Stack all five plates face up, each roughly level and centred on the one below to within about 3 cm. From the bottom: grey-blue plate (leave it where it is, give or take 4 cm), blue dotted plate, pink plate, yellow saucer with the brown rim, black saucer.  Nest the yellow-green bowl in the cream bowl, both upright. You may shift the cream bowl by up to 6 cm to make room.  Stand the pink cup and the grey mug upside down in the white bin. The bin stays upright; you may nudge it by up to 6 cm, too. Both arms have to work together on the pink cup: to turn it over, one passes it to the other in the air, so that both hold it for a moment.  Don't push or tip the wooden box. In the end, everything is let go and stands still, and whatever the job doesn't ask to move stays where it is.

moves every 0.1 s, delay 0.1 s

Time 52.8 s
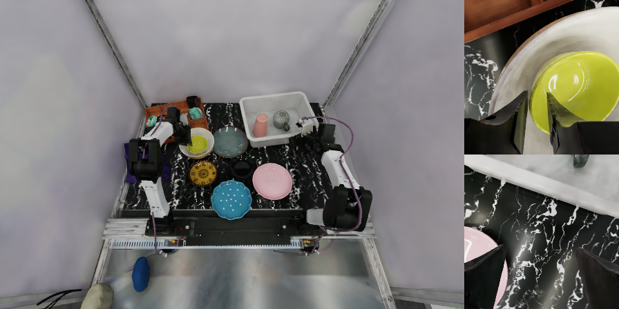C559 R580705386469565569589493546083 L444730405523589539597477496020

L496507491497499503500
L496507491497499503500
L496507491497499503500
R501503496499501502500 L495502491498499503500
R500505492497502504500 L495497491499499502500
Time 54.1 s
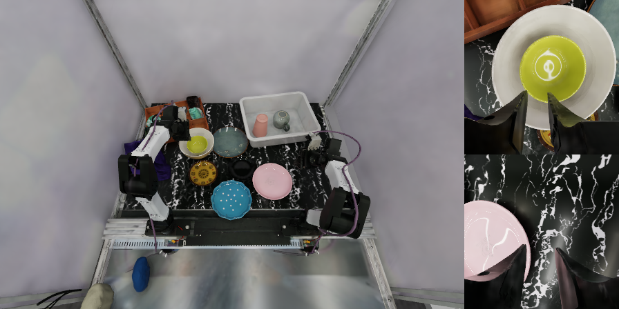C559 R583720368462572559593528525033 L449711398520581555598483490023

R486510471489505519500 L558501452506500510512
R488505478492503515500 L553498455508498510500
R489500485495501511500 L551495458509497510500
R490498490497499508500 L550495459509496510500
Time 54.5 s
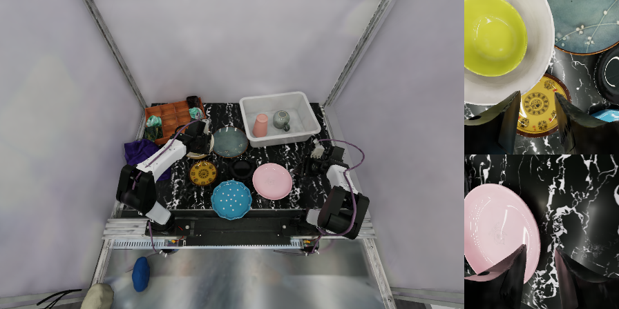C559 R582725360456572554589543515033 L471711381518582555597493479037

R491498492498499507500 L548497458509495510500
R492498492498499506500 L546499455508495511500
R492498492498499506500 L545499456508494511500
R493498493498499505500 L546498459508494512500
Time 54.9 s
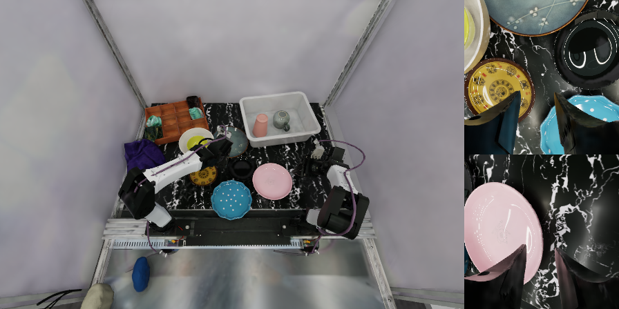C559 R581724360455571554588545515033 L491710366515579560596504472037

R494498494498499504500 L548497461509494512500
R495499496499500503500 L547496460509494512500
R497499497 L543500458510495512500
L538504457510495512500
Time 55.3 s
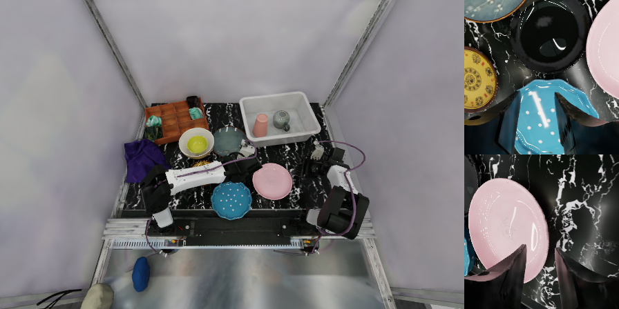C559 R579724358452570552586549514033 L511711351510576564594514469037

L529515455510496513500
L524522453511496513500
L515526456511497513500
L511525461511497511500
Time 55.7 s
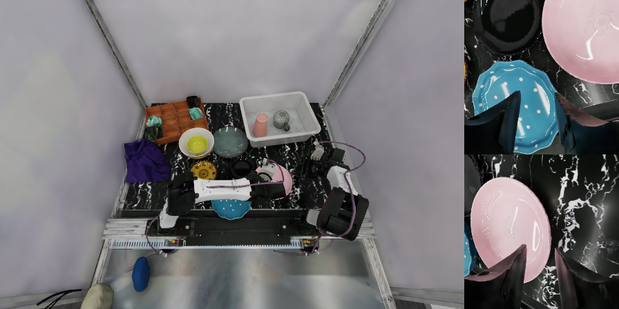C559 R579724358451570553586549514033 L526717334504574567591525467037

L504516474510497509500
L500507486509496506500
L496498498508496504500
L494494504507496503500
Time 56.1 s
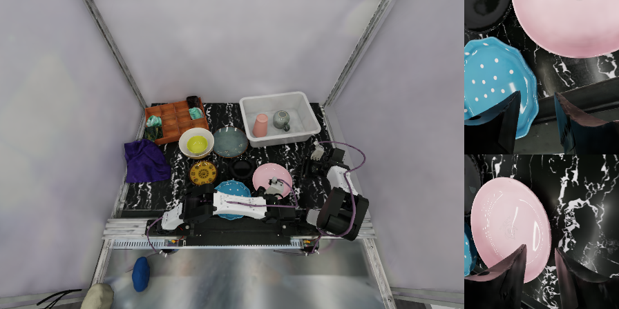C559 R579724358451570553586549514033 L530725323500571570589532467037

L493493506507498503500
L493494506507498503500
L494495505506499503500
L494496505506499503500
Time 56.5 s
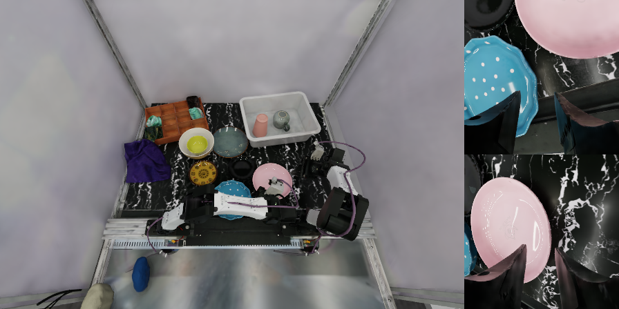C559 R579724358451570553586549514033 L530724323499571571590533470037

L495496504505499503500
L497497503504500502500
L498498501
hold
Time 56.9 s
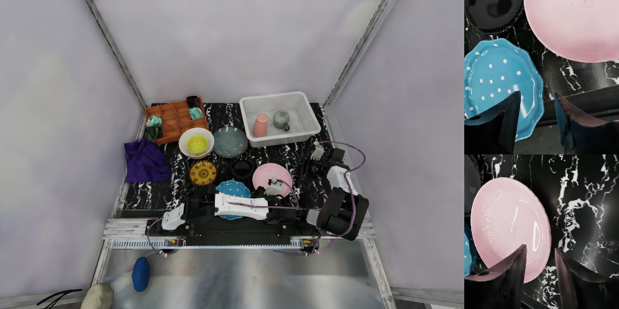C559 R579724358451570553586549514033 L529723325496567574589536472037

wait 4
L499506500499500501500
L498512500500499503500
L496523501500499505500
L494533502500498508500
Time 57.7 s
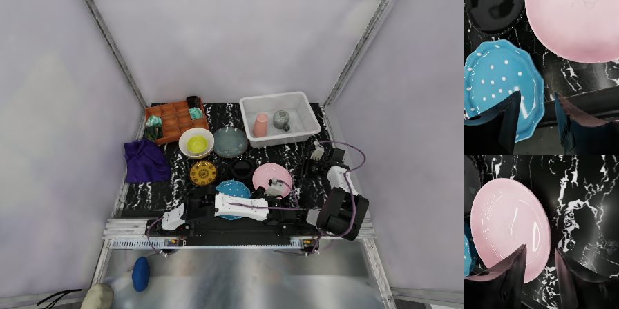C559 R579724358451570553586549514033 L529723325496566575589537472037

L492535502500498509500
L491532503500498508500
L490526504500498507500
L490522505500498506500
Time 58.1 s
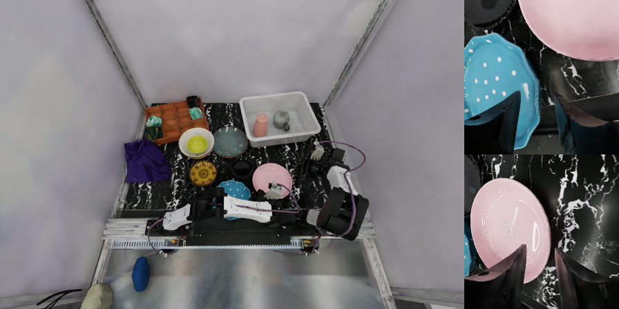C559 R579724358451570553586549514033 L527732325490566575586544473037

L489520506500498506500
L488521506500498506500
L490516504500499505500
L493512504500499503500
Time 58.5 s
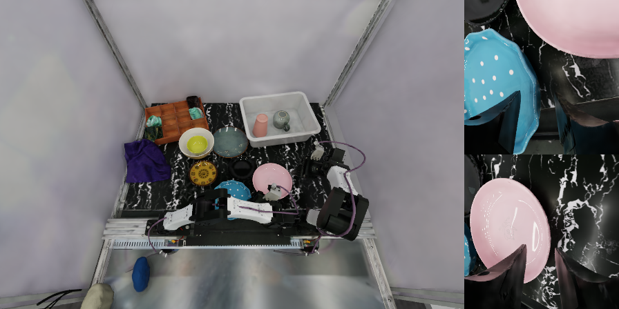C559 R579724358452570553586549514033 L526736325487565575584548473037

L495509504500499502462
L495508504500499502462
L494508504500499502475
L495509503500499502494
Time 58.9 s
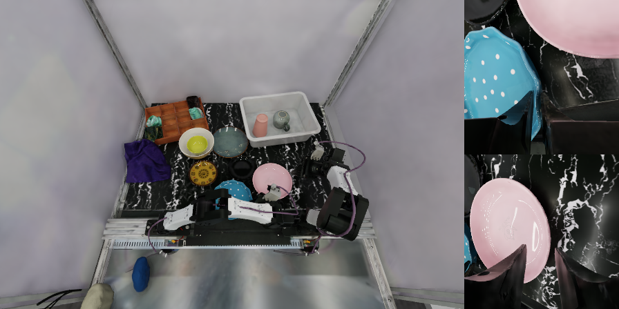C559 R579724358452570553586549514033 L525736325486565575583549473006

L495508502499499502494
L495508502499499502494
L495508502
L495508502
L495508502
L495508502
L495501502499499500494
L495494502499499499494
L494476502499500494494
L493458503499500491494
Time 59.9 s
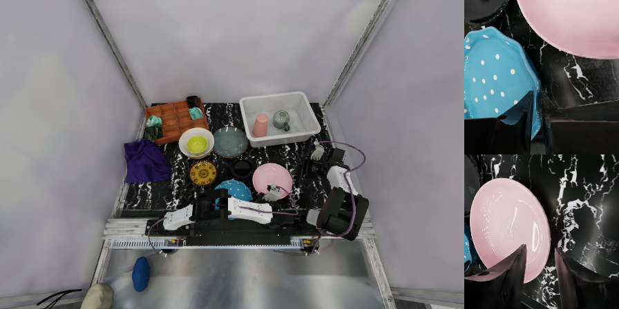C559 R579724358452570553586549514033 L525736325487564575584548473006

L488443510500505491494
L488428518501510491494
L482421528503518495494
L478419536506524499494
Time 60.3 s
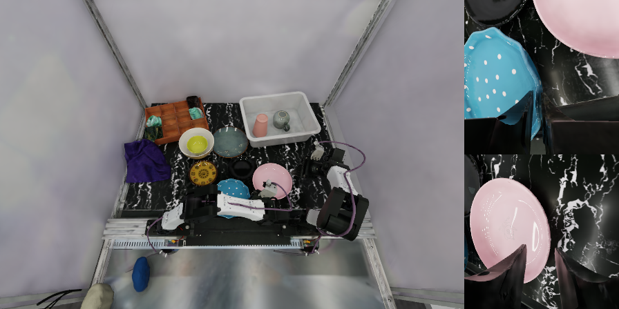C559 R579724358452570553586549514033 L522729327494567574587540471007

L474424541508528504494
L473427543511530507493
L474429544512532507493
L475428544512532507493
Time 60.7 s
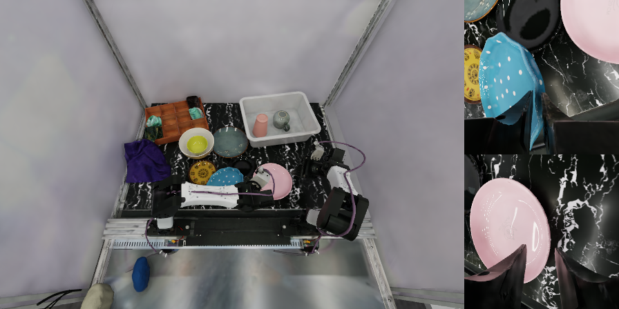C559 R579724358452570553586549514033 L513713337510566574580539455008

L476428545513533506493
L479426545513533504492
L483434544514534502492
L488441543513534501494
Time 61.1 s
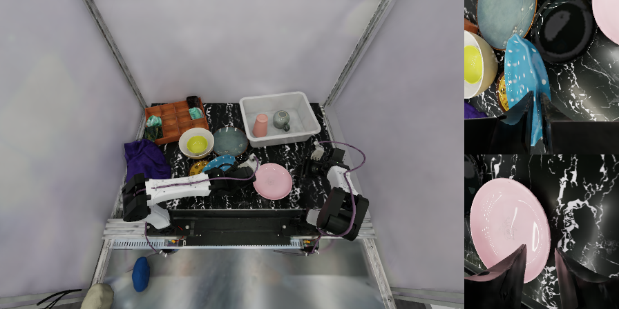C559 R579724358452570553586549514033 L501698350523563574564547440003

L496463538510536501500
L503482535508537502500
L500500500500500500500
L500500500500500500500
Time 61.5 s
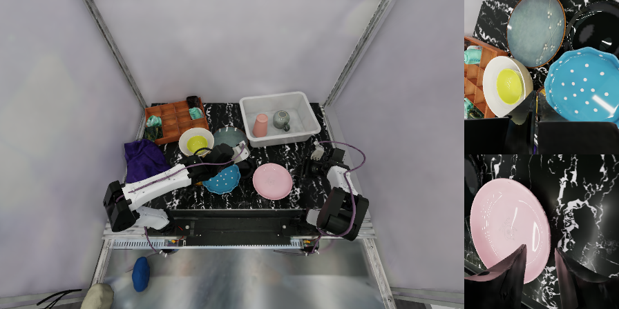C559 R579724358452570553586549514033 L492691364534561572549554431000

L505493494501497497500
L503489504501501496500
L503487506502500495500
L506487503502502495500
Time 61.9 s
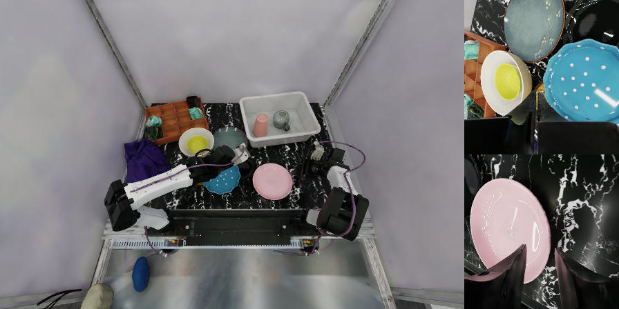C559 R579724358452570553586549514033 L492693362531563572549555432000

L507487501502502495500
L507487501502502495500
L507487502502502495500
L507487502502502495500
L507487501502502495500
L507488501502502495500
L505489501502501496500
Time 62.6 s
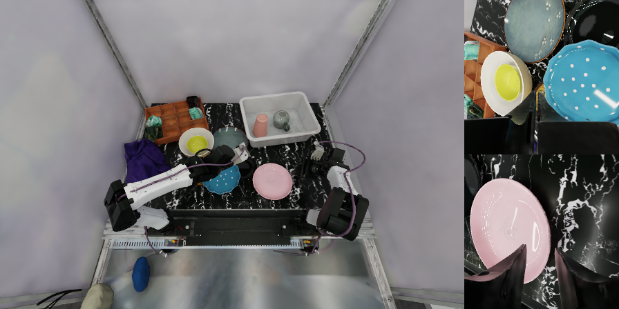C559 R579724358452570553586549514033 L492692362532562572549554432000

L504492501501501497500
L502496501
hold
L499503500
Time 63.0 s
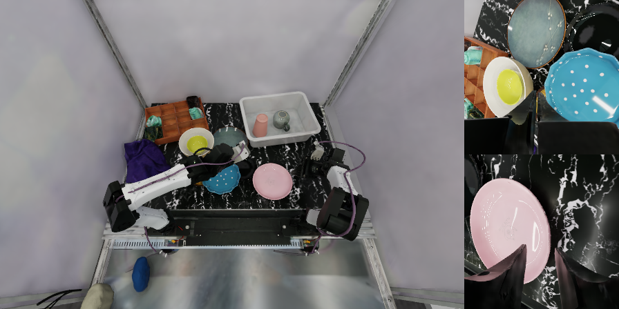C559 R579724358452570553586549514033 L494689362535560572550553432000

L499503500
L499503500
L499507495499501501500
L499511491499503501500
L500523477498507501534
L501536464498511501534
L502552450496515501529
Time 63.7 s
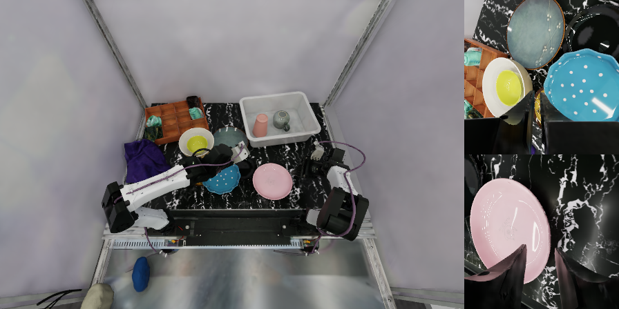C559 R579724358452570553586549514033 L493691361537559572550553431018

L506558442496518501500
L507557442496518500500
L507554444496517499500
L507546453496514498500
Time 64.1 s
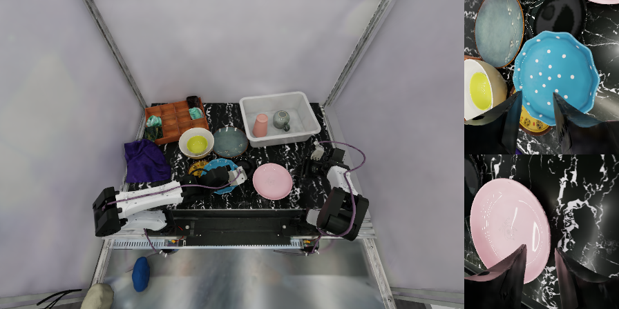C559 R579724358452570553586549514033 L494706344548562562535552422034

L505541460496511497500
L504531471497507498500
L502524478497505498500
L500516487498502499500
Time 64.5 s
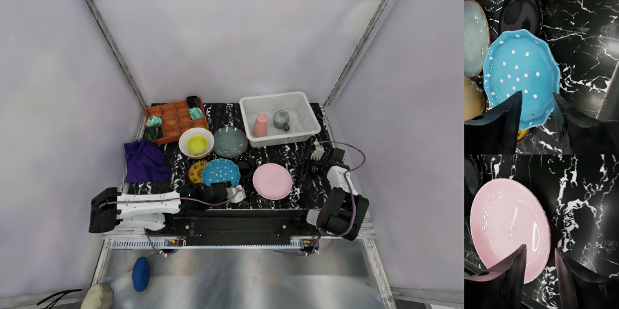C559 R579724358452570553586549514033 L496715333556562554525550417034

L498514492
L496513494
L495514494
L494515494
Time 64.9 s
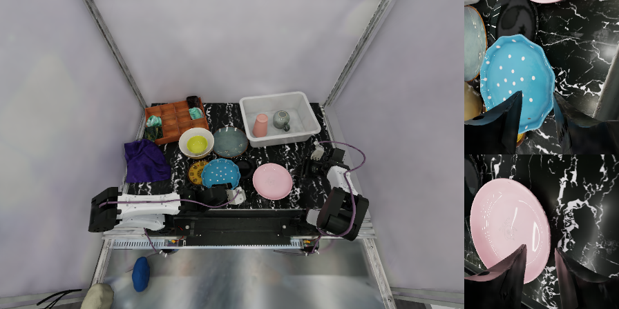C559 R579724358452570553586549514033 L497715332559561554525549417034

L494515493498500502500
L494513494498500502500
L496508497
L499502500
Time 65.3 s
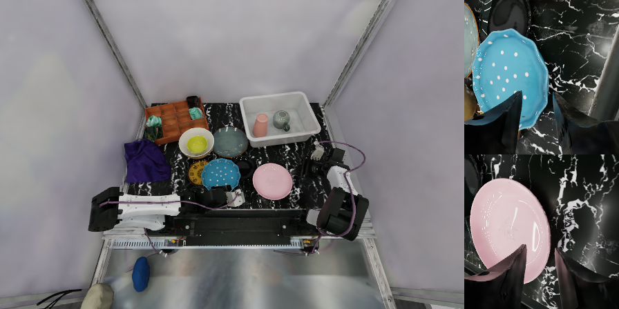C559 R579724358452570553586549514033 L495719330558563552524548416034

hold
hold
hold
hold
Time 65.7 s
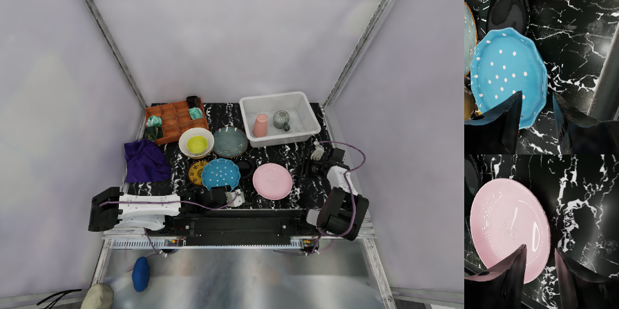C559 R579724358452570553586549514033 L495719330558563552525547416034

L500504502500499503500
L501509503500498506500
L503520507499496512500
L505528510498494517500
L507524513499493516500
L507515515500493512500
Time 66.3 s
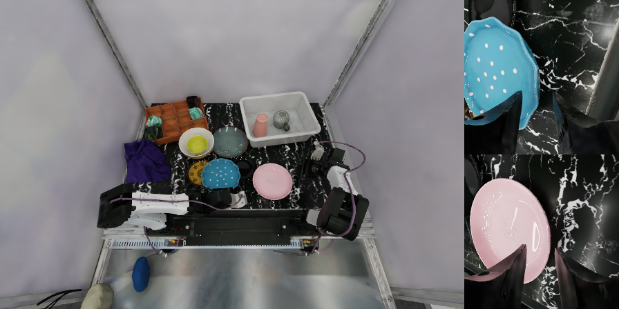C559 R579724358452570553586549514033 L495728330548571551520548415034

L504508516501493508500
L502506516501494507500
L501504515501494506500
L501502513501495505500
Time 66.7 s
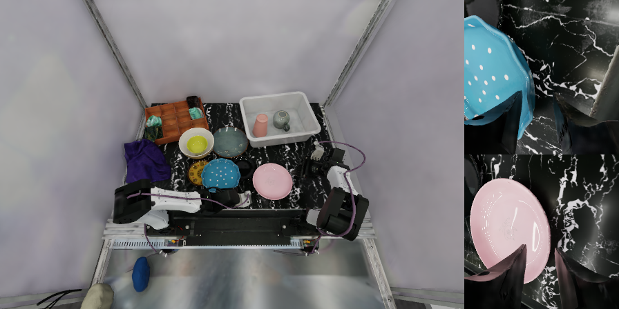C559 R579724358452570553586549514033 L496733333539576552518549415034

L501498510501496503500
L501495509501497502500
L501494508502497501500
L501494508502497501500
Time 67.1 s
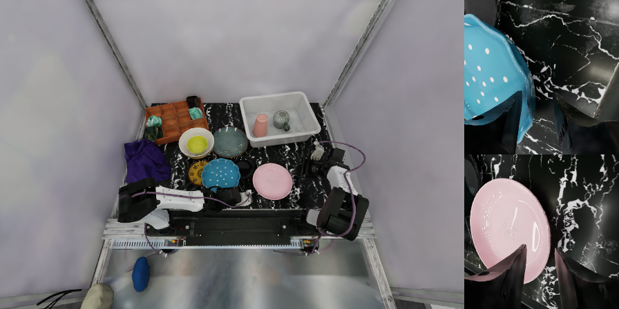C559 R579724358452570553586549514033 L496734334537577552518549415034

L501494507502497501500
L501495507501497501500
L501495507
L499498505
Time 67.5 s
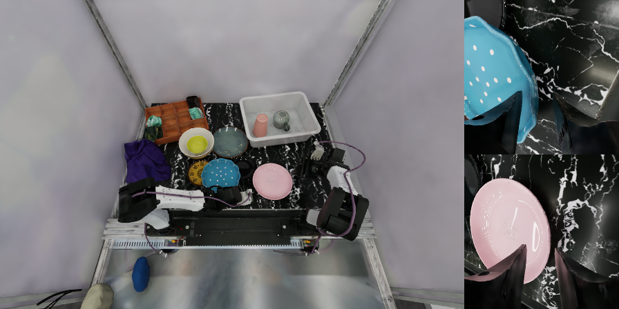C559 R579724358452570553586549514033 L497733335537576553520549415034

L497501502
L497502500
L499502499
hold
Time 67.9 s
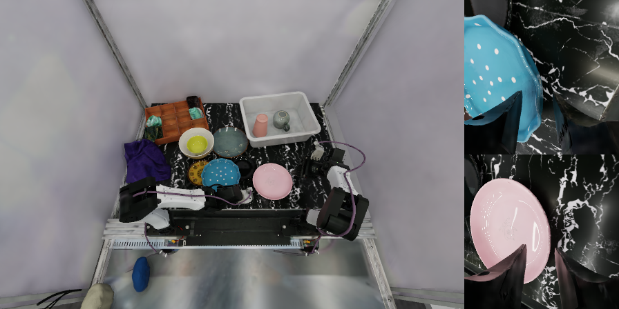C559 R579724358452570553586549514033 L497733336535577554521550416034

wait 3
L500502501500500501500
L500504502
L499506504500499503500
L499506505500498503500
L500503505
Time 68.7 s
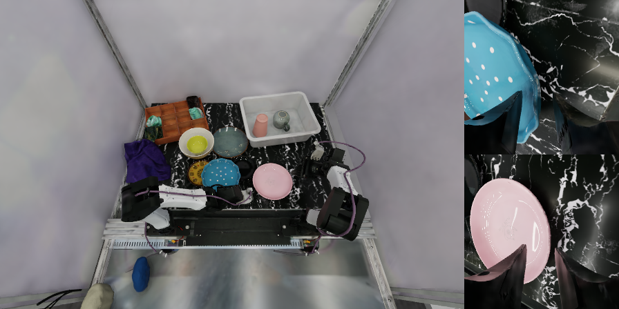C559 R579724358452570553586549514033 L496735336533578553520550415034

L501500504
L501498502
L501498502
L501498502500500499466
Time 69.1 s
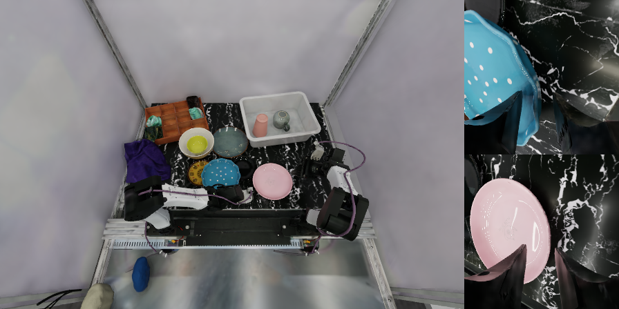C559 R579724358452570553586549514033 L496736336531578554520550416034

L501499502500500499466
L501499502500500499478
L500500500500501500490
L500500500500501500490
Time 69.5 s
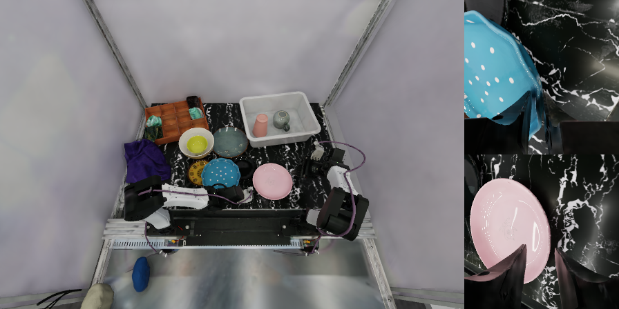C559 R579724358452570553586549514033 L496735337531578554520550416011

L500500500500501500490
L500499500500501499490
L500497500
L500491500501500496490
L499486500501500494490
L499480500502500491490
L499475499503501490490
L500469501505500488490
L501465503506499487490
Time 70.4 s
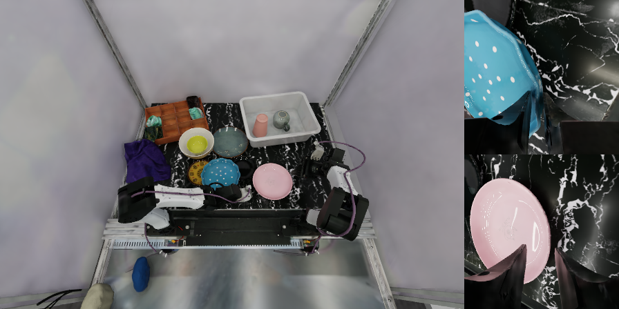C559 R579724358452570553586549514033 L496731336536577553523548415010

L500465505507498487492
L501464508508498487492
L501467510508498488492
L502471510508498490492
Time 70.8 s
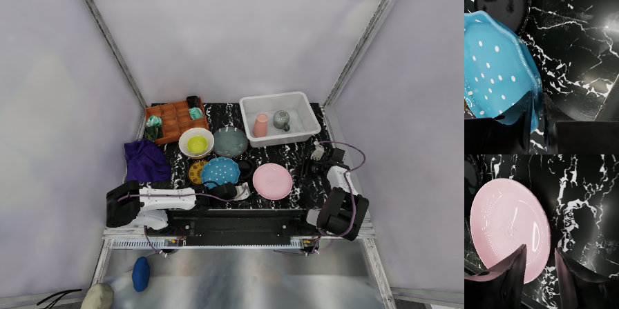C559 R579724358452570553586549514033 L495725336543573554528546416009

L503478508507498492492
L503483507507499495492
L503485507507499495492
L504484507507499495492
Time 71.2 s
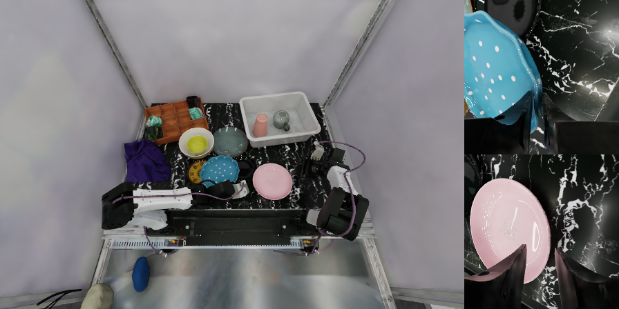C559 R579724358452570553586549514033 L495722336544571554531545416009

L505484507507499495492
L505484507507499495492
L505484507507499495492
L505486507507499495492
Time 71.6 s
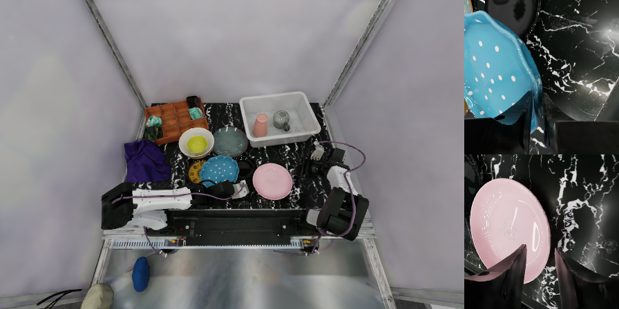C559 R579724358452570553586549514033 L495722336545571555531545416009

L504489507506499497492
L502493507505499499492
L500497504503499500492
L500499502
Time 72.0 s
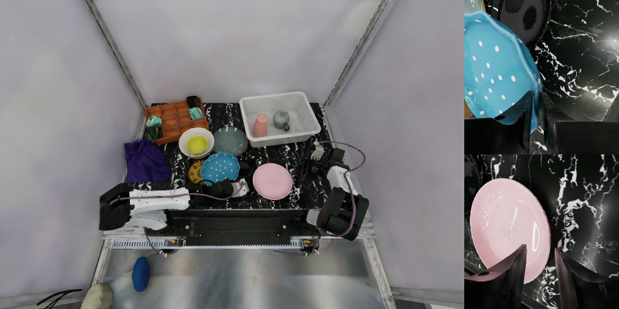C559 R579724358452570553586549514033 L496719338547566558534548419009

hold
hold
hold
L500502499
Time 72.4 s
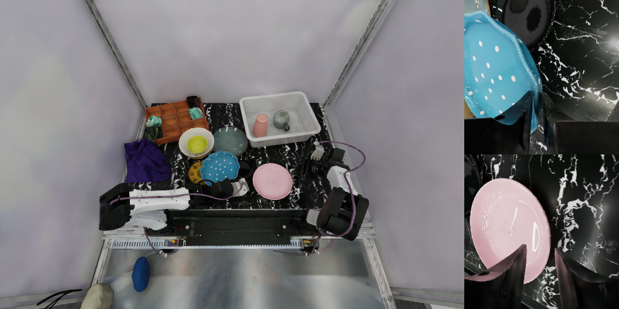C559 R579724358452570553586549514033 L496718339547565560534549420009

R495496504500499499500
R491492508501499498500
R477482519503498495500
R466470531506498492500
R457457544511498489500
R455449553514501487500
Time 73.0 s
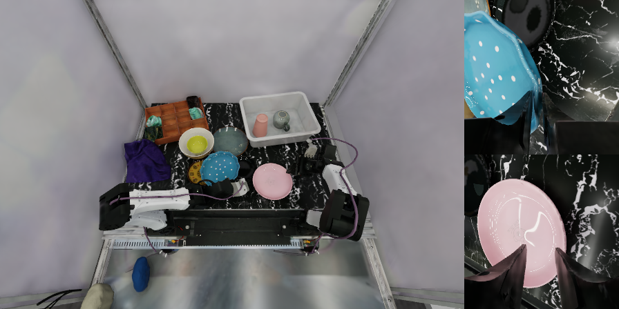C559 R571722360451572549587547518033 L496718339547565560534549420009

R455448556514503487500
R455449557513505487500
R456452557512505487500
R455453555512506487500
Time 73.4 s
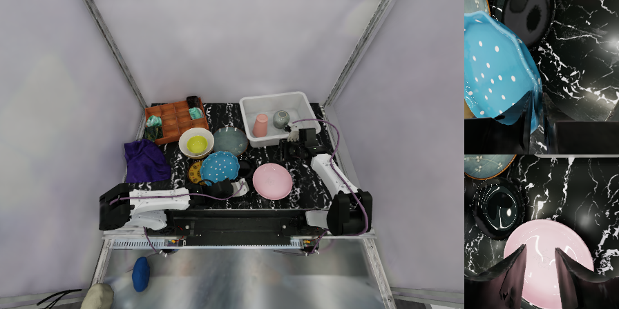C559 R554707374456572554590534529033 L496718339547565560534549420009

R455452553512505487500
R454452550512504487500
R455457549511504486500
R456463547511503486500
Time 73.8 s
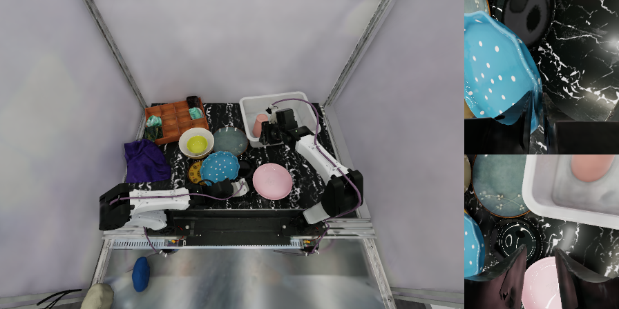C559 R536694390462570561592520534033 L496718339547565560534549420009

R457477546510503485500
R457488546510502485500
R458505547510502485500
R458517548511501484500
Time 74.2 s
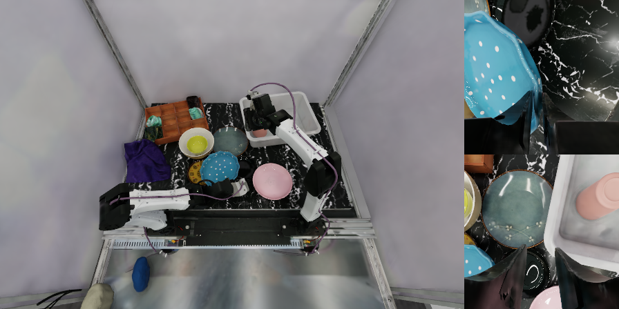C559 R520688405469569566593507536033 L496718339547565560534549420009

R460527548512500484500
R461530550513499485500
R470536547510499487500
R478540544508500490500
